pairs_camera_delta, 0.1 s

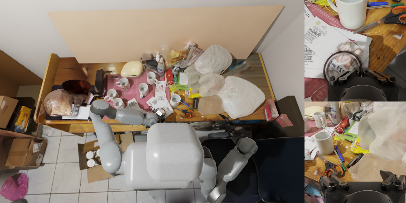R 477 118 1169, -33 -48 81, 90 -41 12, 89. L 99 127 1329, 38 -3 92, 70 66 -26, 7. Camera 1320, -2 -35 -94

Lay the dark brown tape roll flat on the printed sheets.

L: position x=+12 y=-5 z=+1 rotation rx=+0.0 ry=-0.5 rz=-1.5 grip=-7
